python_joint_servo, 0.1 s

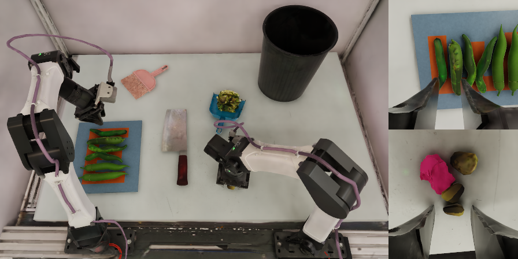R joints 51 98 53 -39 13 59, 187 -89 15, 25 -4 -97, -16 -99 0, 44. L joints 13 114 102 -89 33 106, 352 323 149, -1 -57 -82, -100 0 1, 26. Camera -174 6 968, 51 3 -86, 2 -100 -2
right.servo_j([0.890, 1.707, 0.929, -0.673, 0.223, 1.038])
right.gripper.move(0.044)
left.servo_j([0.228, 1.982, 1.782, -1.545, 0.572, 1.845])
left.gripper.move(0.026)

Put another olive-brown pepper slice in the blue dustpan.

right.servo_j([0.890, 1.706, 0.928, -0.672, 0.221, 1.035])
right.gripper.move(0.029)
